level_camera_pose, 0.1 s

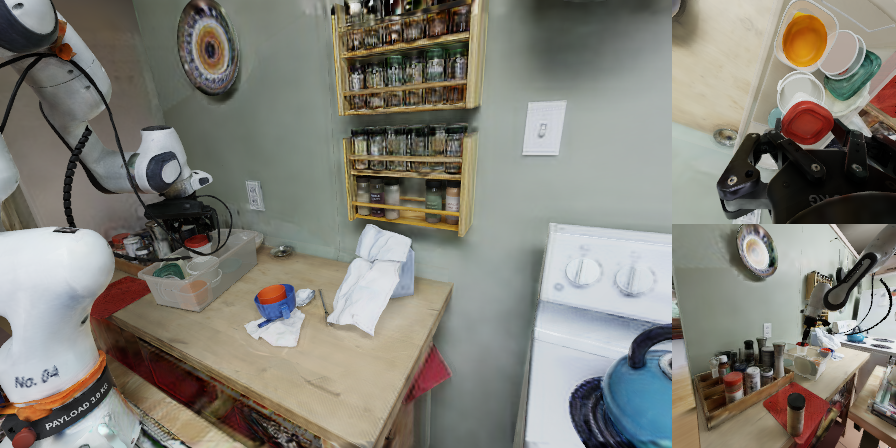R -447 362 904, -4 97 25, -100 -4 -4, 74. Camera 519, -3 35 93, 100 8 0
R388590476496597525400496496074

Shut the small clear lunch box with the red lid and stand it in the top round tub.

R388592476495597525400496496035
